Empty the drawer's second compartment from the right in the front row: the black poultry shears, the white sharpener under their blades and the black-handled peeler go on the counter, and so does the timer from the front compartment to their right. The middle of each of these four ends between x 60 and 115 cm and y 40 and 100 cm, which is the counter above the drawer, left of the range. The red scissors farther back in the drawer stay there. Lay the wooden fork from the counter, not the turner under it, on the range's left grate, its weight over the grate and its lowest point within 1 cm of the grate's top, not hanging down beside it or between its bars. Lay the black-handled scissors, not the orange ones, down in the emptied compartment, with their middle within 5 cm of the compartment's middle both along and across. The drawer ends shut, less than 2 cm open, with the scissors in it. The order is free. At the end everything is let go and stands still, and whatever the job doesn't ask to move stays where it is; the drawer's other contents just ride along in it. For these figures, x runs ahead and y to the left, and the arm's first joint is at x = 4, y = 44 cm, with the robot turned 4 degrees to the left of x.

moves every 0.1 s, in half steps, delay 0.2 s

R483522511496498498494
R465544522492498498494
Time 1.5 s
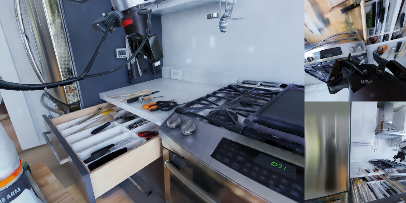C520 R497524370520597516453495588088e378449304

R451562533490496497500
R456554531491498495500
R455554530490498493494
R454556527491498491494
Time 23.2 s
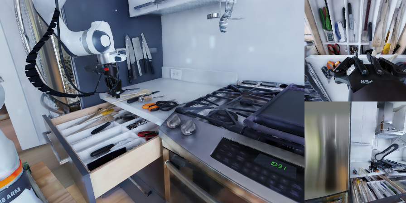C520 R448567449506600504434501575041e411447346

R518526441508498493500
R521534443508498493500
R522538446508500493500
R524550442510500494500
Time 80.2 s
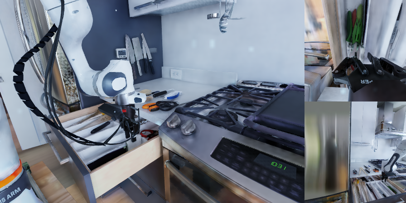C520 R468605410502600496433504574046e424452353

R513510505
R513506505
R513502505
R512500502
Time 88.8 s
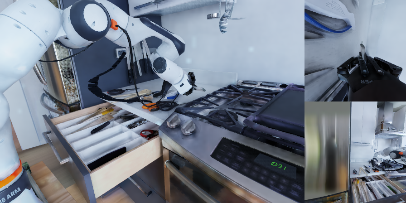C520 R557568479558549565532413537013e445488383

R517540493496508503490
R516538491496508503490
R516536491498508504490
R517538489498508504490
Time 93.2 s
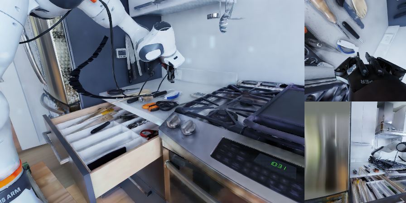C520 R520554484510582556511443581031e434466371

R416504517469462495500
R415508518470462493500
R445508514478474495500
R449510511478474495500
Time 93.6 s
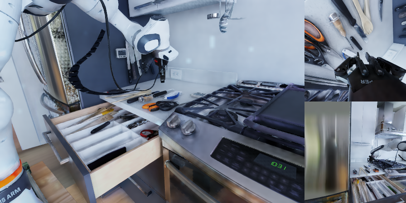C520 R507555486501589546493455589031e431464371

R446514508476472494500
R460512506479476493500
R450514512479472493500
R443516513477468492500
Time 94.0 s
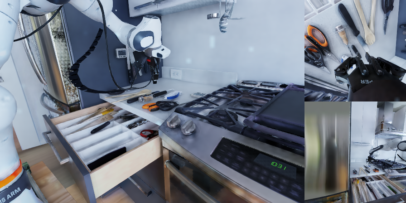C520 R496556487498593536479464591031e428464372

R458514511481472492500
R450516517480470491500
R445520518476466490500
R459518517480472491500
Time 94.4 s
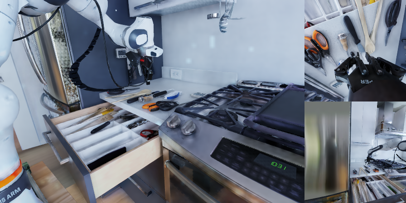C520 R485558488496597525462475589031e425464374

R451520524477470492505
R444524525475466491505
R461522522480472491500
R452528527480468491500
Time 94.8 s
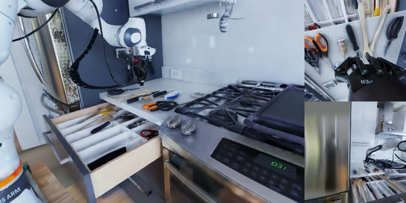C520 R476559488496599515449485585036e422465376

R450532526477464492500
R463528523480470494500
R473538526485478494500
R485544524489486494500
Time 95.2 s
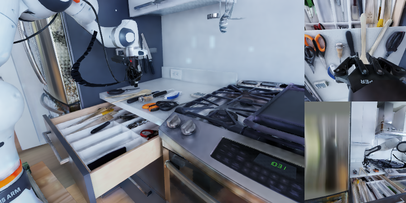C520 R466562489498600505435495576036e420467379

R491548520491488495500
R498538517493492496500
R504534518495496497500
R508530518
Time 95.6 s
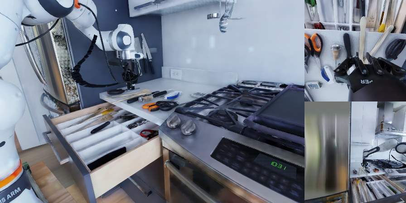C520 R462568490499600500431499572036e419470382

R510528519
R510530519
R509530521
R509530521
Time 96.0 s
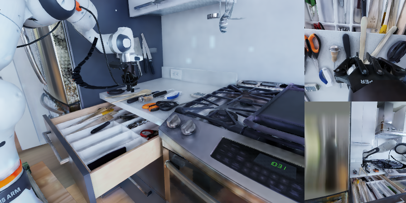C520 R462570490499600499430500572036e419471383

R510530524
R510526524
R508520523
R508516523
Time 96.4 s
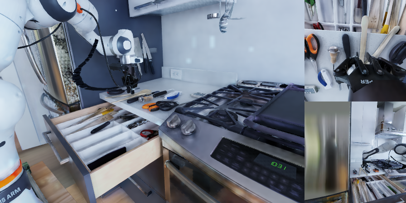C520 R462573490499600498430501572036e419472384

R508512523
R508510523
R508510523
R508510520
R508510515
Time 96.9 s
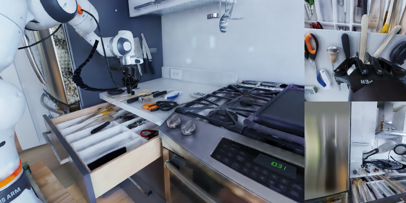C520 R462574491499600498430501572036e419473385

R507506508
R505502503
hold
R499496497
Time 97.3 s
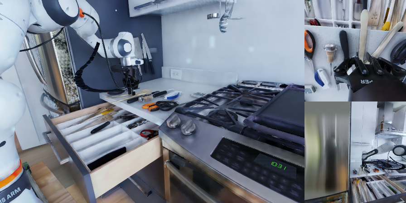C520 R463576493501600499430501571036e419475386

R496496498
R495498497
R495498497
R496498495
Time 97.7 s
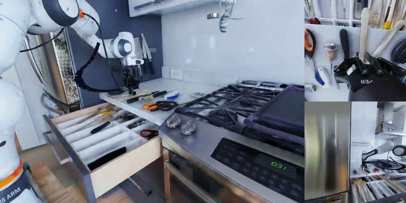C520 R464575493501600499430501571036e419475387

R496498495
R497498496
R498498495
R497504494500498500500
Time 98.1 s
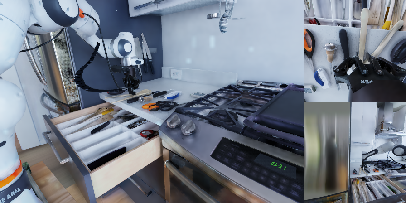C520 R463575493500600499430501571036e419475387

R493510492
R493516492
R495522493
R496522495
R497524496
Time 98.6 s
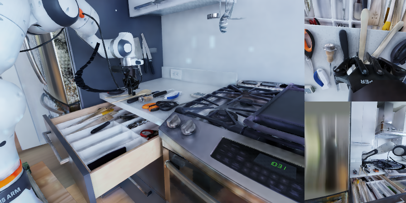C520 R463576493500600498429501571036e419475387

R498526499
R500524500
R499520502
R499516502
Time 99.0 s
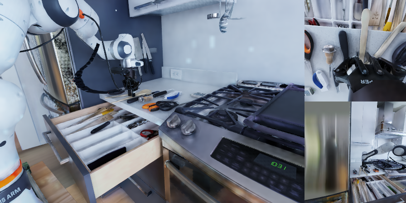C520 R462578492500600498429501571036e419475387

R499512502
R499510502
R499510502
R500508500
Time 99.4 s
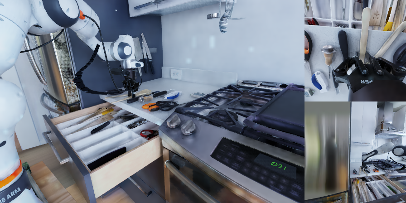C520 R463579492500600498429501571036e419476387

R498506499502500501465
R498504499502500501465
R499504497499500502469
R499504493499500502477
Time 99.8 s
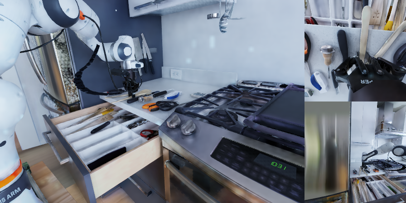C520 R463580493500600500429500571023e419476387

R499504493499500502478
R499504493499500502478
R499504493
R499504493
R499504493
R498504495
R498504495
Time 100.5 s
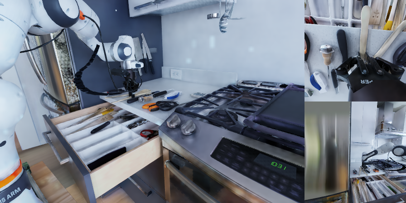C520 R463580493500600500429500571023e419476387

R497504496
R497504496
R497504496
R497504496
R497504496
R497504496
R497474496
R499442497
R505414491
R513388489
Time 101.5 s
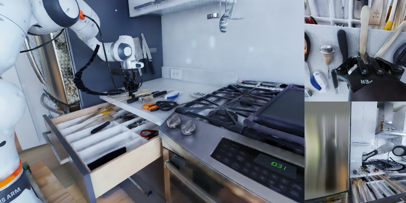C520 R463579492499600499429500571023e419474386

R535388478
R555402464
R569420455498502499490
R578442446
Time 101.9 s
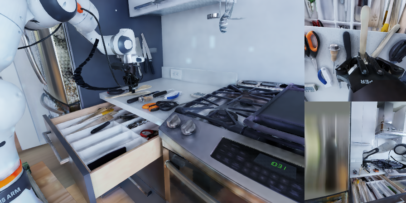C520 R466568490498600500429499571023e420471383

R578456442
R577462441
R552466457498502499490
R551464459
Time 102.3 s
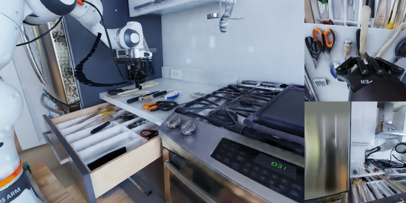C520 R480565480498600499430500572023e423468379

R554462458
R565460451500502500490
R551460459
R555460457
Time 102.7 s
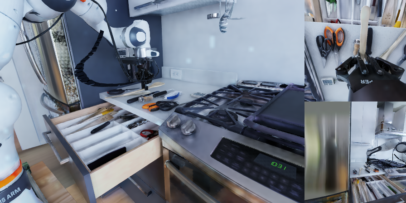C520 R487564474499600498431500572023e426467377

R557460458499502502490
R564460452
R551462464
R555460464500504500490
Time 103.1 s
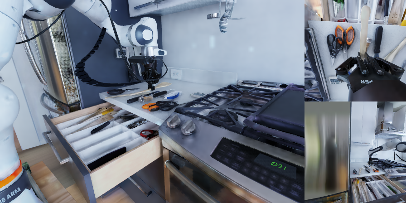C520 R498563466498600498431500573023e429466374

R559460461
R566458456
R554460467
R557458465
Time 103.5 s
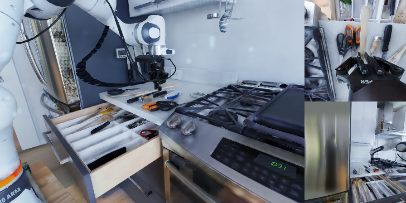C520 R506562460498600497432500573023e431466373

R560458464500502500490
R569456460
R558458472
R563458470500502500490
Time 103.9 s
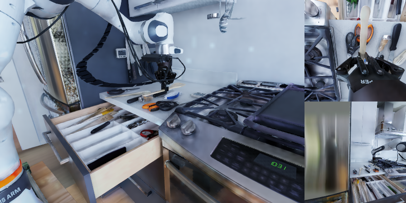C520 R515561451497600497433500574023e434466370

R568458470
R577458466497502501490
R566462478
R572466479
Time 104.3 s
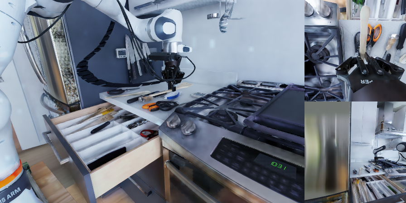C520 R524558443496600497433499575023e437466369

R578468478498502499490
R587470472
R573470482
R577478480
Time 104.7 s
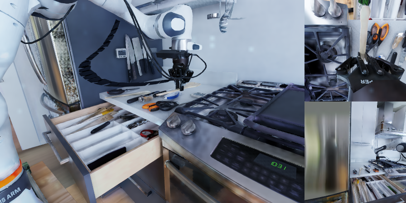C520 R531557437495600497434499575023e440467368

R578484478499502497490
R586488471
R590502466
R588510467
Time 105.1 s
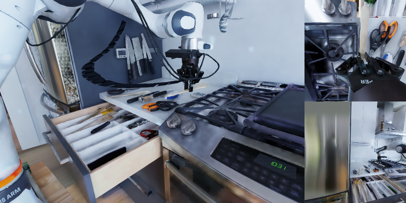C520 R542558430495600497435499576023e446471367

R574510480
R562514490
R553510499
R546508504
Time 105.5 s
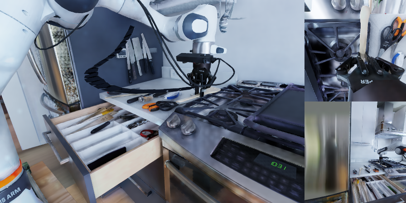C520 R550563423494600497435498576023e451475366

R544504507
R543498509e528536503
R538496513
R534494518
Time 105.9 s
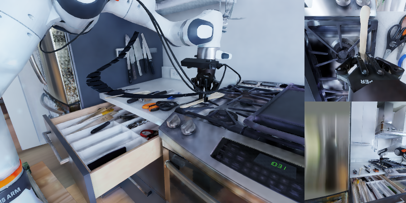C520 R553568421493600496435498576023e453477366

R529496518499500493490
R528496519499500493490
R525498520498498495490
R524498519498500495490
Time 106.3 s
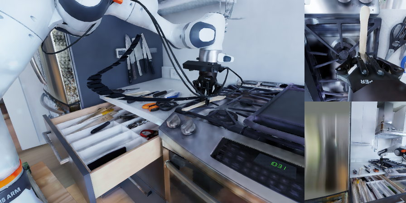C520 R554569420493600497436498576023e454479366

R524498519498500495490
R524498519498500495490
R524498519498500495490
R524498519498500495490
R524498519498500495490
R523498517498500495490
R500500500500500500490
hold
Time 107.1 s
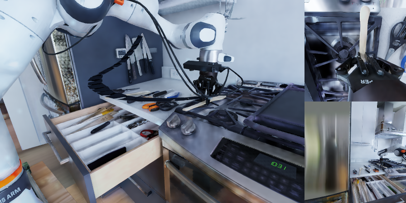C520 R554569421493600497435498576023e455479367

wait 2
R504492502499500497490
R506486506498500495490
R511486508498500495490
R514486512498500495490
R517486516498500495490
R518490517498500495490
R518496517498500495490
R518496514
R516494513
R514494512
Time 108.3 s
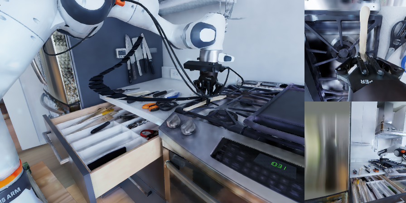C520 R555569422494600497435498576022e455480367

R513494509
R511494508
R511494508
R511494508
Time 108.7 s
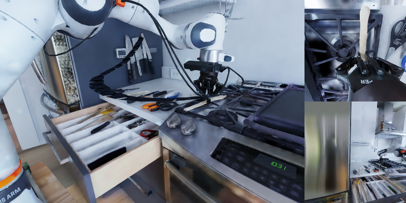C520 R555569422494600497435498576022e455481367

R511494508
R511494508
R511494508
R511494508
R511494508
R511494508
R511494508
R511494508
R511494508497502496520
R511494508497502496520
R511494508497502496520
R512494507497502496512
R512492504
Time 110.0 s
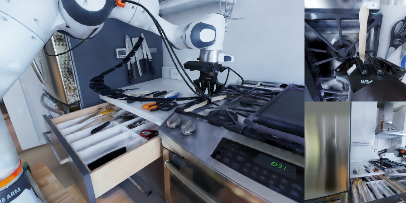C520 R555569423494600497435498576040e456481367

R509490500
R507490499
R505490498
R504490497
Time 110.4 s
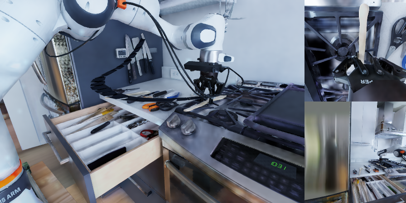C520 R556570424495600497435499576042e456482368

R504490497
R504490497
R502490496
R501460498
R498430499
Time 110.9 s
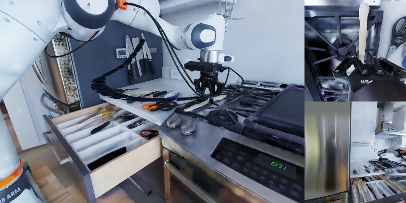C520 R557570424495600497435500576042e456482368

R478418516501504498500
R454416532502508496500
R446432533502508496500
R427454538501508498509
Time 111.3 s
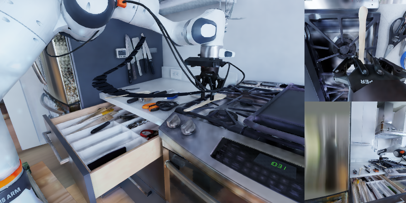C520 R557563425496600496437500577042e455481368

R413476540503510499509
R402492539503512499507
R423494525503510499500
R421494526504510497506
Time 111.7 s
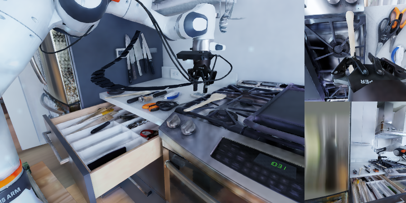C520 R548560433497600497440501580052e451478369

R418492527505512496505
R413492531505512496505
R422490522505510496500
R429490519505508496506
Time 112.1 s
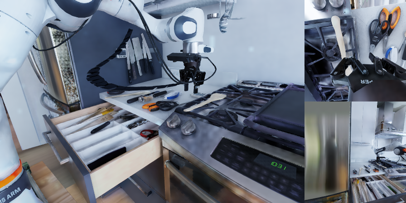C520 R538561441497600497445501584057e445474371

R437488512505508496505
R443488508504508497500
R447488506504506497500
R452488504504506497500
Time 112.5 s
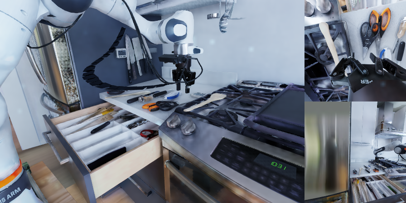C520 R532562445498600498448501586063e442471371

R458488503504504497500
R462488500504504497500
R464486499504504497500
R464486499504504497500
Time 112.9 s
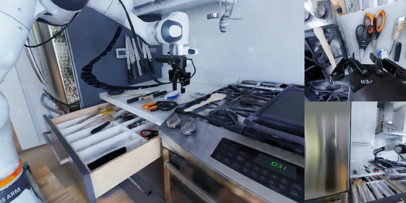C520 R528563447498600498451501587063e439470372

R464486499
R468486497
R474486493
R478484490
